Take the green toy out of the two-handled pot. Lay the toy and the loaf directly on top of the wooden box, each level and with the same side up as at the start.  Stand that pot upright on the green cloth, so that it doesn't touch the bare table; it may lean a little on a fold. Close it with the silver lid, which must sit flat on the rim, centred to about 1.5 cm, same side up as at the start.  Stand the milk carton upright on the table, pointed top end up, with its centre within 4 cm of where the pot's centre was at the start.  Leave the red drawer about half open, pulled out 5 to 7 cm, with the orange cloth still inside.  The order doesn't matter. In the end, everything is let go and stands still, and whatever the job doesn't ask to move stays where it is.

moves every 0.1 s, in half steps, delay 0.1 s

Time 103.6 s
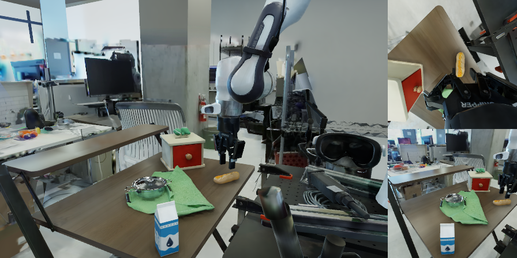C512 R529577454500600500549500413049e589423414

hold
hold
hold
hold
hold
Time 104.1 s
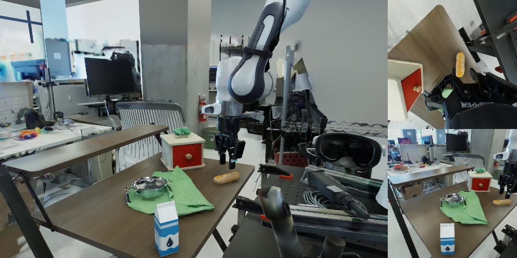C512 R529578454499600500550500413049e589423414

hold
R501518502
R501532502
R501548502
R499558502
R498560501
R495556505
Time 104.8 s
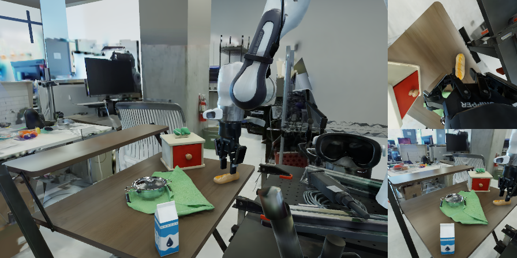C512 R530582454499600500550500414049e587425416

R490546508
R487538509
R487526509
R487516509
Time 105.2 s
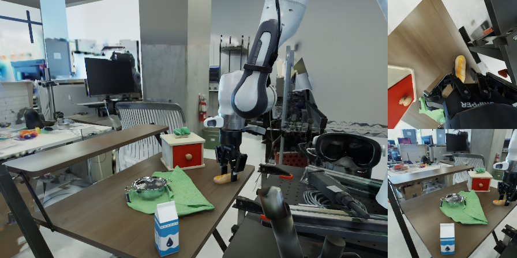C512 R531588453499600499551500414049e584429419

R490510508
R490506508
R492506508501502498460
R492506508501502498460
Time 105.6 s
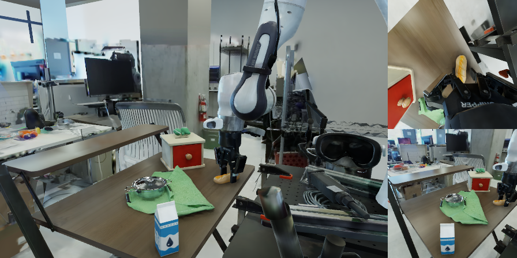C512 R531590454499600500552500414048e583430420

R494506507501504498460
R497506503501504498462
R500506500501502498470
R502506499499500498471
